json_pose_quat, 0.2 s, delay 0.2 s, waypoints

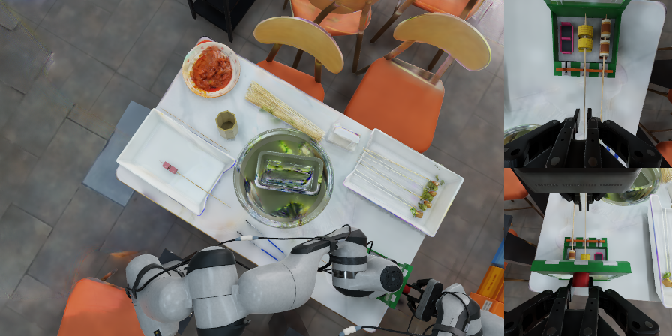R 419 -422 187, -3 43 -90, 100 9 1, 27. L 401 -216 138, -2 7 -100, -99 -10 1, 16. Camera 352 144 1475, 12 8 -99, 52 -85 0
{"right": {"position": [0.419, -0.422, 0.187], "rotation": [0.158, -0.659, -0.720, -0.151], "gripper": 0.027}, "left": {"position": [0.401, -0.216, 0.138], "rotation": [0.020, -0.741, 0.670, 0.032], "gripper": 0.016}}

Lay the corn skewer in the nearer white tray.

{"right": {"position": [0.421, -0.419, 0.184], "rotation": [0.159, -0.663, -0.716, -0.150], "gripper": 0.026}, "left": {"position": [0.406, -0.234, 0.103], "rotation": [0.030, -0.729, 0.683, 0.033]}}
